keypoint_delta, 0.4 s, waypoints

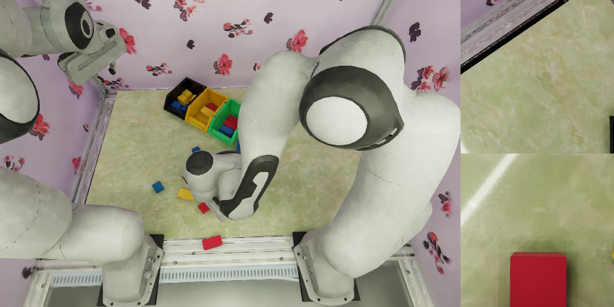R -75 801 276, 0 100 0, -65 0 76, 54. L -399 538 607, 0 100 -1, 54 1 84, 37. Camera 851, 0 86 51, 100 0 0

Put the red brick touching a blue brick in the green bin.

R498509499496501503503501498 L500500500502500504497500496
